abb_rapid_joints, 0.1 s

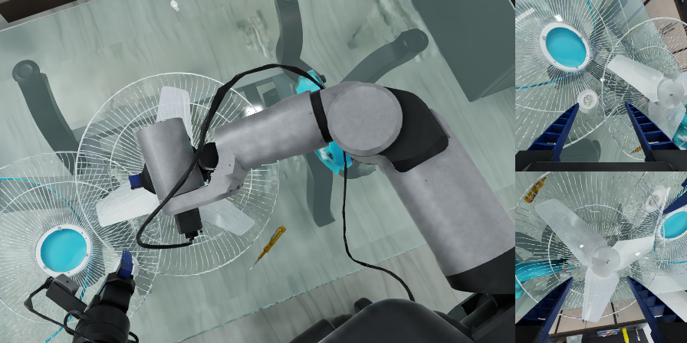R joints -98 -30 91 -77 101 -66 4, 475 -12 214, 26 0 -97, 33 94 9, 102. L joints 2 22 -5 -113 -151 -59 -127, 404 198 109, 61 -27 -74, 28 -80 52, 88. Camera 187 -2 1084, 22 -15 -96, -57 -82 0
T_ROB_R: MoveAbsJ [-98.2,-30.1,91.1,-77.2,100.7,-65.6,4.4], vmax, fine, tool0;
T_ROB_R: g_MoveTo 102.2;
T_ROB_L: MoveAbsJ [2.0,22.3,-5.3,-113.0,-150.9,-59.3,-126.8], vmax, fine, tool0;
T_ROB_L: g_MoveTo 87.8;

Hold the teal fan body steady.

T_ROB_R: MoveAbsJ [-97.3,-27.1,91.1,-72.3,100.5,-64.9,2.3], vmax, fine, tool0;
T_ROB_L: MoveAbsJ [0.3,21.5,-6.0,-109.6,-151.4,-57.8,-126.4], vmax, fine, tool0;
T_ROB_L: g_MoveTo 45.9;
